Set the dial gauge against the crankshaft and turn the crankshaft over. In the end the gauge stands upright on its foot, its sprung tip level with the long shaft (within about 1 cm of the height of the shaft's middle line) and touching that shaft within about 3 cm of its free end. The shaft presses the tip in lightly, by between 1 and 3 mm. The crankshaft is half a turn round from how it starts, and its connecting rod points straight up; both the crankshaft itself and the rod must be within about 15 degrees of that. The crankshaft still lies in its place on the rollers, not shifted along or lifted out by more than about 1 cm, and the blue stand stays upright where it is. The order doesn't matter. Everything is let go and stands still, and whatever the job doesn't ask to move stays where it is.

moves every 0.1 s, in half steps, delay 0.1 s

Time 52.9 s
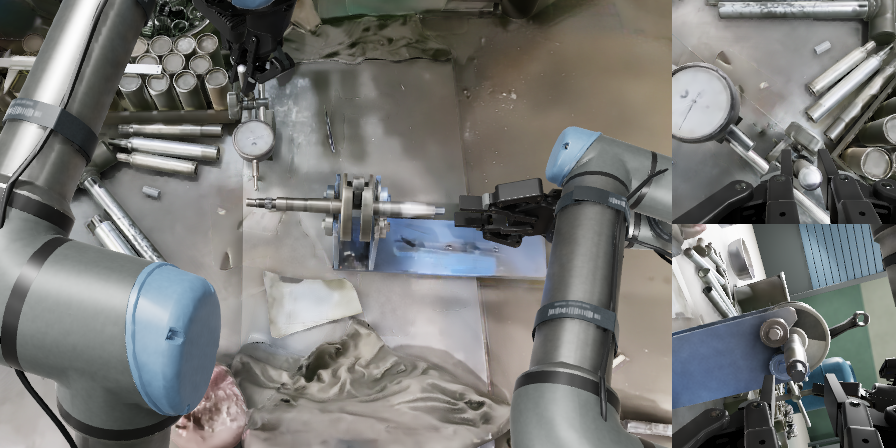C572 R542713323400502505500403524035 L468711370471592472432501573014

L500500500501500502485
L500500500500500500485
L500500500500500500485
hold
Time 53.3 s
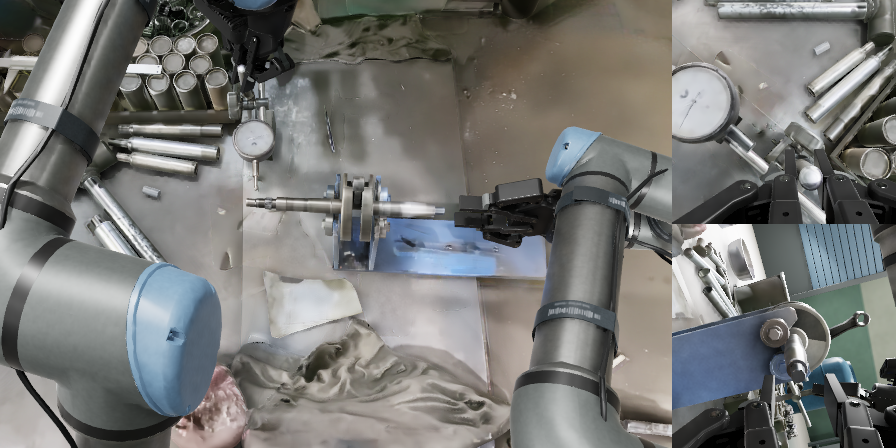C572 R542713323400502505500403524035 L468711370471591472432500573014

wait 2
L500490500
L500482500
L500482500
L500486500
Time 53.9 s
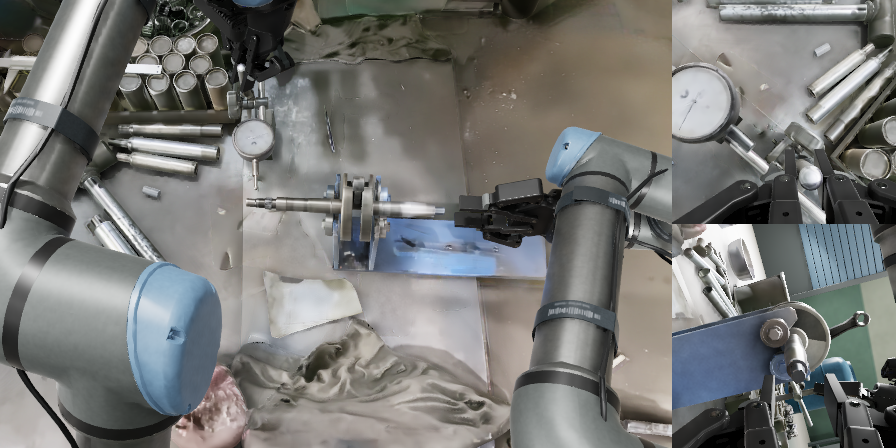C572 R542713323400502505500403524035 L468710370471591472432500573014

L502492499
L501492498
L503494497
L503496495
